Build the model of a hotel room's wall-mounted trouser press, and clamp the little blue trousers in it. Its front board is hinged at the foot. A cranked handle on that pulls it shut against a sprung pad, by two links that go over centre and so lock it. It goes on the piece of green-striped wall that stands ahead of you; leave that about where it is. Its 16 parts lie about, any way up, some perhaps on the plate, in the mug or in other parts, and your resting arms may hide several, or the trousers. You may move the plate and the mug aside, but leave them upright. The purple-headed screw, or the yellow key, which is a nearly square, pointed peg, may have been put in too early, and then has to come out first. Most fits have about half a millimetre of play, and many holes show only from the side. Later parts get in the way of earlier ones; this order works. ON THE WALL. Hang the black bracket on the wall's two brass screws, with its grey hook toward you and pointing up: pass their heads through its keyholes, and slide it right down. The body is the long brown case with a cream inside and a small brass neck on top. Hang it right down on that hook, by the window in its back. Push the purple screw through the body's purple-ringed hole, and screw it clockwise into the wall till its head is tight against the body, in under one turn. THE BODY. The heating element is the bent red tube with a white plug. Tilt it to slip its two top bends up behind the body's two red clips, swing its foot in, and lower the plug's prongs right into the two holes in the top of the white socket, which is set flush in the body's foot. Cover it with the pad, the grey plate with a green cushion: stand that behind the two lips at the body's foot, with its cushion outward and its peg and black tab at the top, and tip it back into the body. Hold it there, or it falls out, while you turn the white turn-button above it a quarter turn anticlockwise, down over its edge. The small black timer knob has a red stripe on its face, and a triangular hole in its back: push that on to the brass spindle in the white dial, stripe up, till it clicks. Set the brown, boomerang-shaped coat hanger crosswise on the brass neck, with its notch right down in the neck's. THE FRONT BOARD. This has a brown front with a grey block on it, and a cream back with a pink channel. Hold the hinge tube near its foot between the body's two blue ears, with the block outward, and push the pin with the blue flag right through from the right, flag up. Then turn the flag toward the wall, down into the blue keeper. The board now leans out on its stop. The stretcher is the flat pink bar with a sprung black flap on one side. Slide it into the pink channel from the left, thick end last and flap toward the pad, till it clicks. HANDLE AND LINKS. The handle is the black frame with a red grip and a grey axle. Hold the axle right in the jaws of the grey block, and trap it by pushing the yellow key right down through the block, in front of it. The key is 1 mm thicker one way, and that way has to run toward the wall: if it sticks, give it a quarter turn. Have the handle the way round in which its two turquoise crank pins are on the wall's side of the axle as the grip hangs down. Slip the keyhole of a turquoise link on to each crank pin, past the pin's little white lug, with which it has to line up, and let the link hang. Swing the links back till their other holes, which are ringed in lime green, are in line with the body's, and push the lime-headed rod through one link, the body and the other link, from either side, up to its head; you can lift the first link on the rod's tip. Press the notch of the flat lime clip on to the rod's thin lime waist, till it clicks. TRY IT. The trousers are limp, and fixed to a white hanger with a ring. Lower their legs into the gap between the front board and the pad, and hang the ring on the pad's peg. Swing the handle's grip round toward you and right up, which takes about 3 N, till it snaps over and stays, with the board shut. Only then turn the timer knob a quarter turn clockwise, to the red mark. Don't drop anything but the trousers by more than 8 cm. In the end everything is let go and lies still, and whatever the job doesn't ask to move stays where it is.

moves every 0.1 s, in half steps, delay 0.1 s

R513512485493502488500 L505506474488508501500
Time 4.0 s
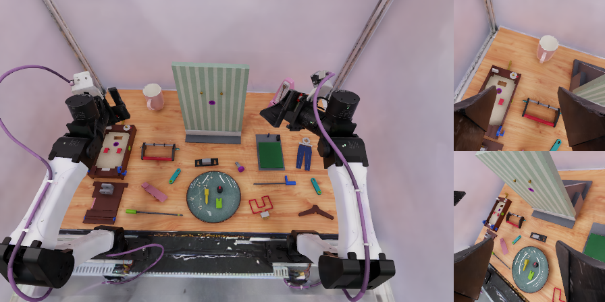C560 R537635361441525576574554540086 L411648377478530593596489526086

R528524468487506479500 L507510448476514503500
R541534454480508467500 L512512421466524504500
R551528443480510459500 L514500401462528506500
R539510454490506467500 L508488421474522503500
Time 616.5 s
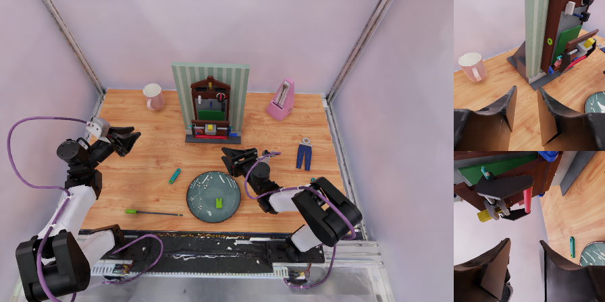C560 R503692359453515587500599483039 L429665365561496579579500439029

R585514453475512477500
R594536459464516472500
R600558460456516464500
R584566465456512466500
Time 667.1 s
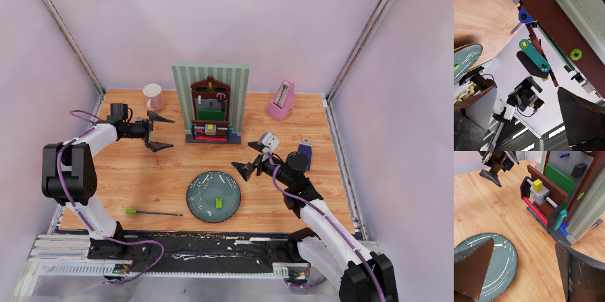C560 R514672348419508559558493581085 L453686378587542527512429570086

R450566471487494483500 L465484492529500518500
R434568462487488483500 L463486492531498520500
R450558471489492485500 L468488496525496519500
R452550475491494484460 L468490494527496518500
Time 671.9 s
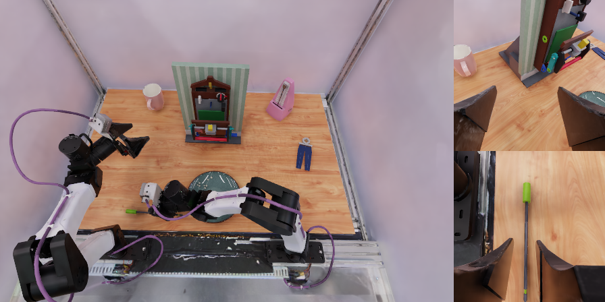C560 R438714313412547506507500600030 L431665365563501578578493437086

L484498501514494505500
L486500501508492504500
L484506503504492502500
L484508503502492500500
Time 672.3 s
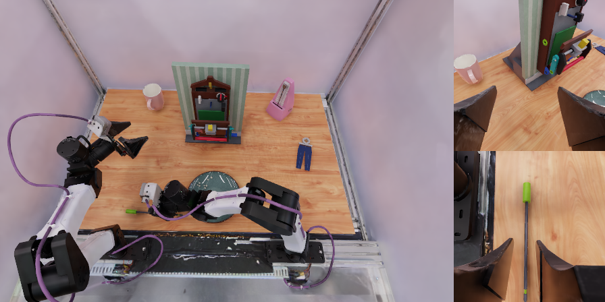C560 R438714313412547506507500600030 L431664365564497577577500436086

L486508503502492500500
L490506503500494498500
L494502502
L496500502
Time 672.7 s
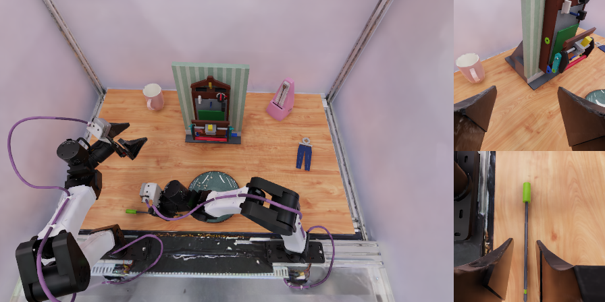C560 R438714313412547506507500600030 L430665364563497578578501437086

L496500502
hold
hold
hold
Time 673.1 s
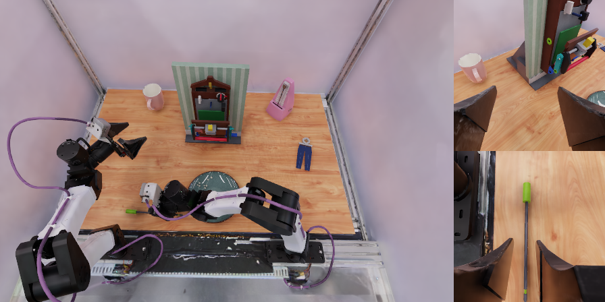C560 R438714313412547506507500600030 L429665365561496579579501439086

hold
R490520503
R480534503
R474542503
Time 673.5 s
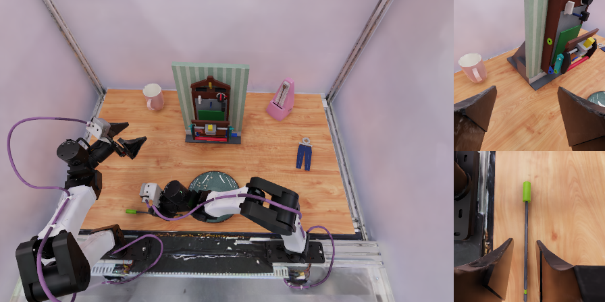C560 R438716313413548506507500600030 L429665365561496579579501439086

R468530504
R466508504504500508500
R464492502505500512500
R468484502505500512500
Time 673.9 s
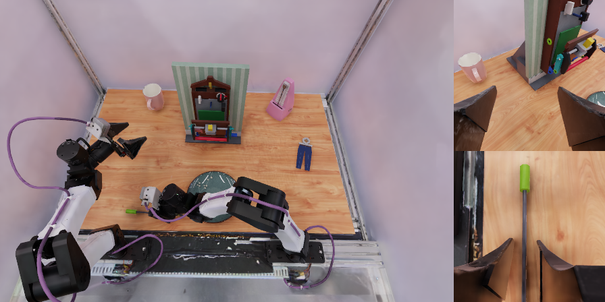C560 R437725314415552505507501600030 L429665365561496579579501439086

R472486500503498512500
R474490501503498510500
R474494499502498508500
R474498499502498506500
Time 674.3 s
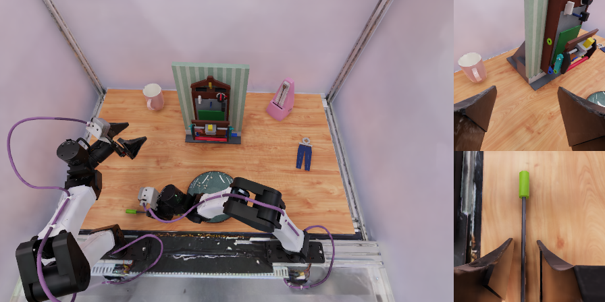C560 R434726314413550506507500600030 L429665365561496579579501439086

R480502497
R486502495
R492502494
R494502494
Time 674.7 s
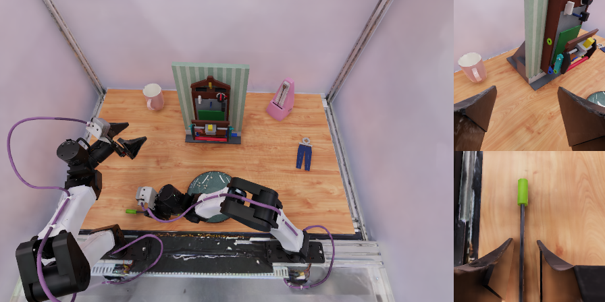C560 R432726315412548506507500600030 L429665365561496579579501439086

R494502494
R496502494
R496502494
R496502494
R498502496
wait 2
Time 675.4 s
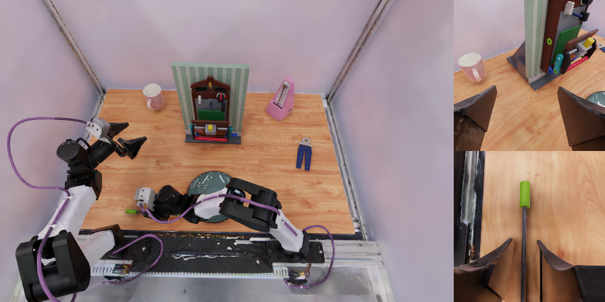C560 R431726314412547506506500600030 L429665365561496579579501439086

hold
hold
R502502500500502500470
R502502500500502500470
R502502500500502500481
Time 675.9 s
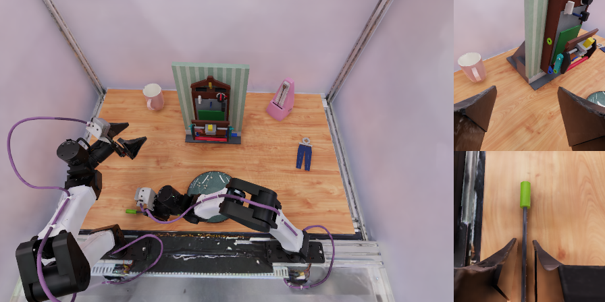C560 R431726314412547506506499600012 L429665365561496579579500439086

R502502500498500500495
R502502500498500500495
R502502500498500500495
hold
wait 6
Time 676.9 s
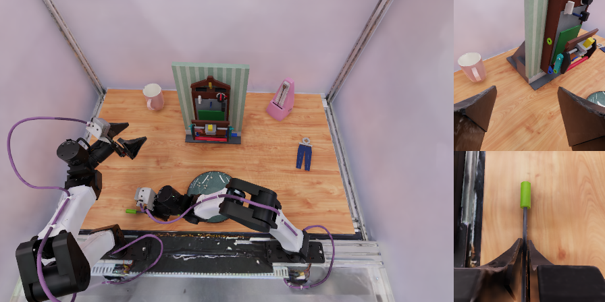C560 R431726314412547506507500600006 L429665365561496579579500439086

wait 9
R502480500 L508504500488498493500
R502460500 L514508499473496486500
R504440498 L518510499461494478500
R504420498 L520506501454494475500
R502398498 L518500503452492475500
